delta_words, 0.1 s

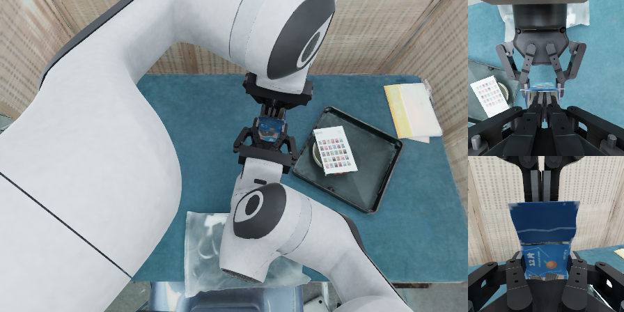R 86 560 300, 22 24 95, 97 0 -22, 46. L 80 483 296, -1 100 -7, -97 0 24, 1. Camera 863, 1 93 37, 100 -1 0

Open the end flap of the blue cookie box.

R tipaway 0 close 1 L left 2 down 6 near 5 tipaway 1 ccw 1 close 1
